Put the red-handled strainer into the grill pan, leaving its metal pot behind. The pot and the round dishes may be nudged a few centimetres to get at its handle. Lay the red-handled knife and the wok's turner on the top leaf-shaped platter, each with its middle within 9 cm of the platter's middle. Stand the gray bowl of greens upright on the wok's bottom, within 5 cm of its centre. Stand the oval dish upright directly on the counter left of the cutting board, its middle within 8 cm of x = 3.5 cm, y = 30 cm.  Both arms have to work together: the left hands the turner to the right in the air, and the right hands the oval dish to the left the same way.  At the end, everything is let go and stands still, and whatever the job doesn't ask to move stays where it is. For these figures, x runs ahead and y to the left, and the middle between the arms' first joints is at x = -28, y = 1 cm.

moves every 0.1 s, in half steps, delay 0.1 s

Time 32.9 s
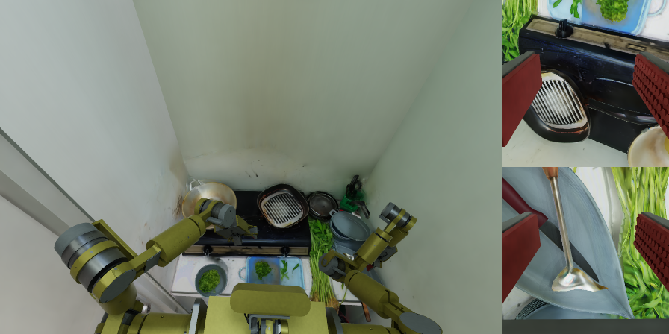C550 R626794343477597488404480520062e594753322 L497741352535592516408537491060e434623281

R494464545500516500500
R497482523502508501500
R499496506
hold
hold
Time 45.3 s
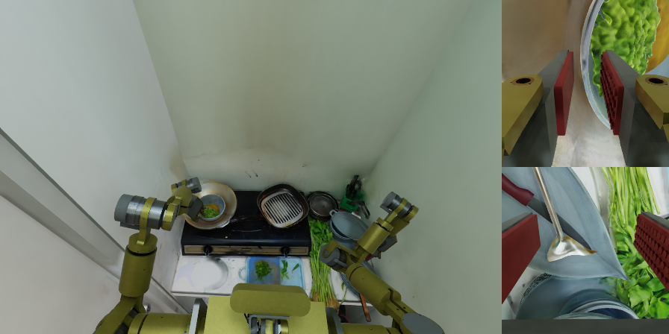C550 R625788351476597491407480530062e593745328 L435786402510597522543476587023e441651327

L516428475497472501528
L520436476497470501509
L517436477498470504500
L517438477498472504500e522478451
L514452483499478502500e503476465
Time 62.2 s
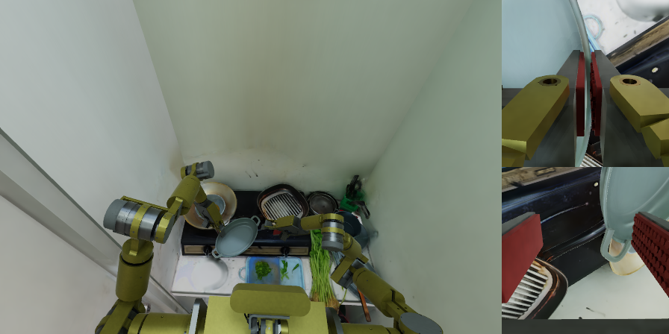C550 R518749366446579528419442511059e603743333 L467757364528594479425535556003e443641316

L479576500502508496497e500528534
L466608495500508496497e497542548
L452630488502510496497e497554555
L436644475503510499497e496560557
L427648458501510503497e495566556
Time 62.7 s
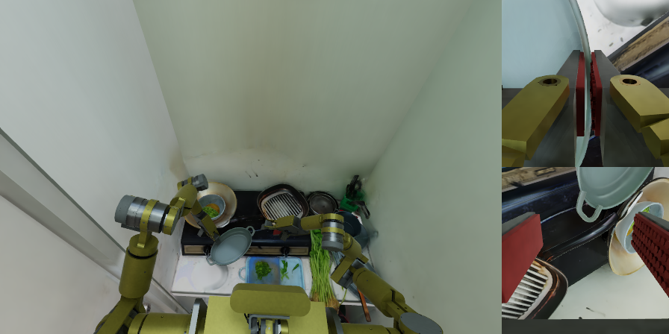C550 R518749366446579528419442511059e603743333 L458783363530593480432535564003e442651326

L420642445499510506497e495570552
L417628439500510509497e496568546
L424602438500510509497e495558534
L441574445498510508497e496546525
L463544464497504505497e497530514
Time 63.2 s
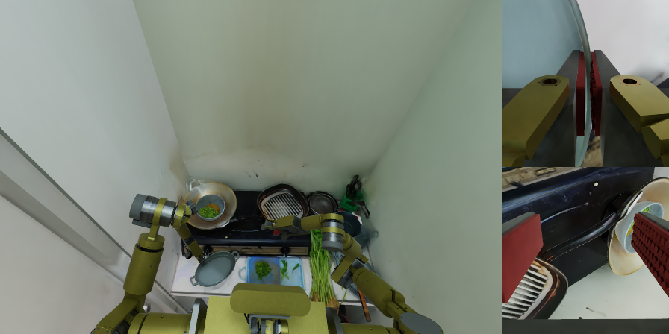C550 R518749366446579528419442511059e603743333 L438816350521595478437530572003e441666337

L489514487e499512506
L497502496
hold
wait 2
L499512502
L497524505
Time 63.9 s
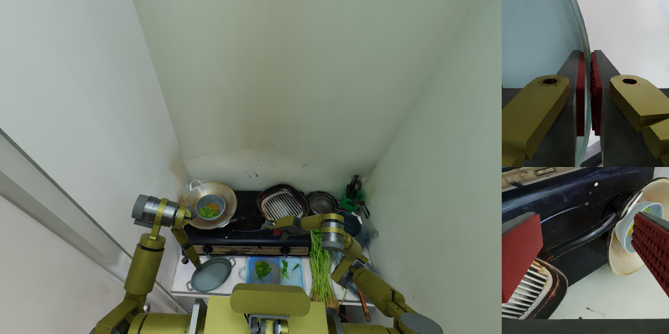C550 R518749366446579528419442511059e603743333 L434820347520595477437530572003e440670340

L498528504e471514516
L496526503e465512518
L498526504
L498528504501502498497
L496528503
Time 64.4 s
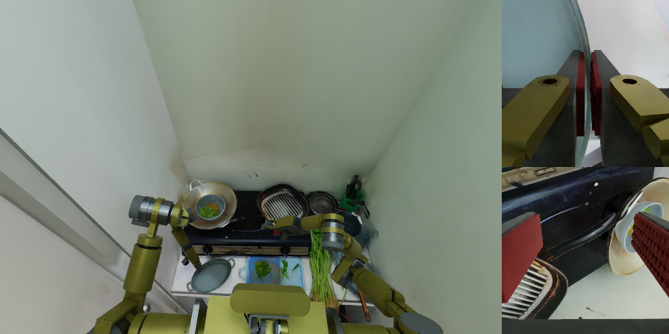C550 R518749366446579528419442511059e603743333 L433826348520595477437530572003e436674343

L496526503
L496528503
L497522501e478516511
L500514500e477506508
L502508501
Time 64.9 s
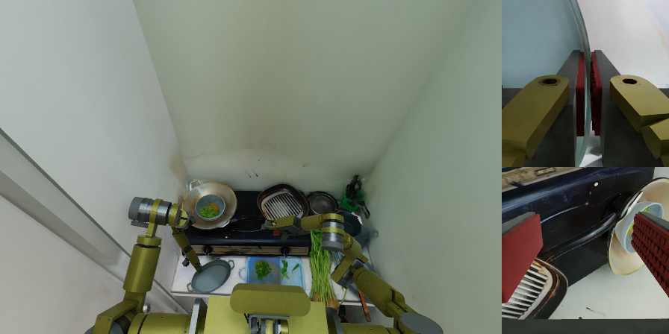C550 R518749366446579528419442511059e603743333 L432833348520595477438530572003e432679346

L500504500500500500521
L500500500500500500521
L500500500500500500518
L500500500500500500505
hold
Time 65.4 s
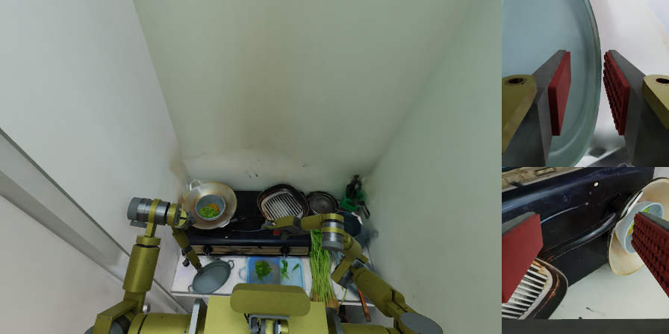C550 R518749366446579528419442511059e603743333 L433834349520595477438531572022e431679346

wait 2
L497476505500500500505
L493454508500500500505
L500428504500500500532
L508410498500500500530
L514406496502500501521
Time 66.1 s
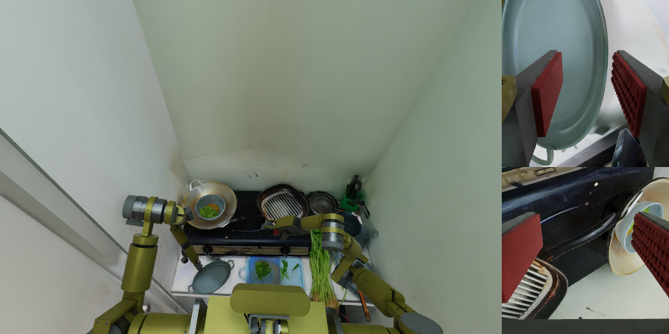C550 R518749366446579528419442511059e603743333 L433823349521595477438531572041e432671343

L515406494502500501505
L511428497
L508448498
L503472499
L500494500
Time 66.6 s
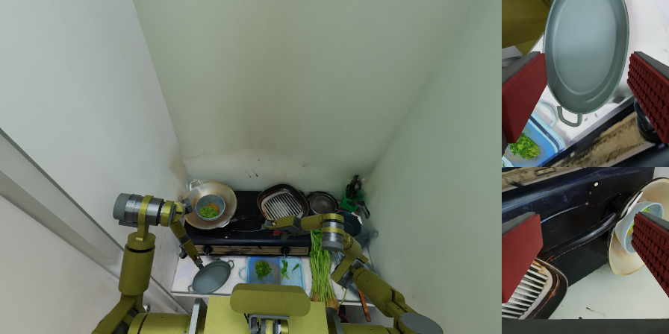C550 R518749366446579528419442511059e603743333 L435803348521595478438530572054e436655333

hold
hold
R501502510497504501500e500500500
R509504537495516502500e500500500
R523508574492534502500e500498500
R539514608489548503500e502498501
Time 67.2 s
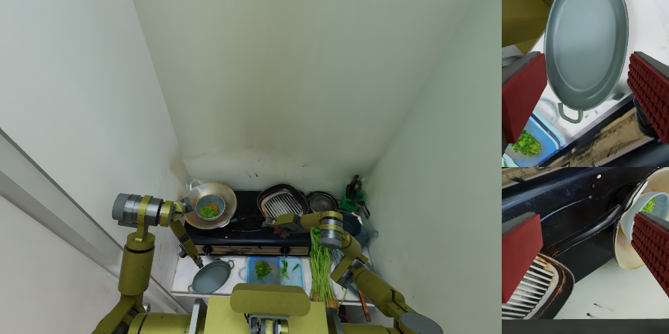C550 R520750371449580531421442519059e603743333 L435803348521595478438530572054e436654333

R560524633486558504500e502496501
R584534648485570506500e502496501
R608546649485576503500e500496500
R634558643483578502500e499494502
R655570630484582500500e499494502
